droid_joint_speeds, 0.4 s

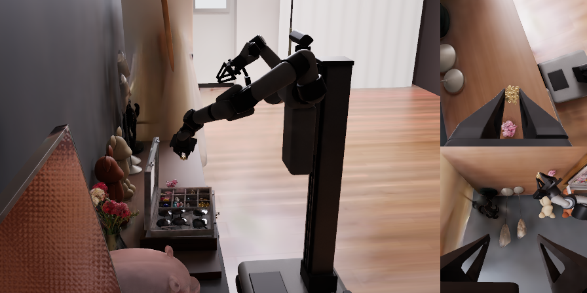R joints 46 72 123 -141 12 -67 -76, 280 -253 399, 78 0 -62, 2 100 2, 89. L joints -65 14 -82 -77 23 15 -41, 446 -115 101, -3 -52 -85, -94 30 -15, 25. Camera 482 1800 838, -9 -93 -34, -100 10 0

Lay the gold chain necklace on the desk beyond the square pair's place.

[0.00, 0.00, 0.00, 0.00, 0.00, 0.00, 0.00, 0.01, 0.22, -0.34, 0.19, 0.12, 0.16, 0.49, 0.39, 0.77]
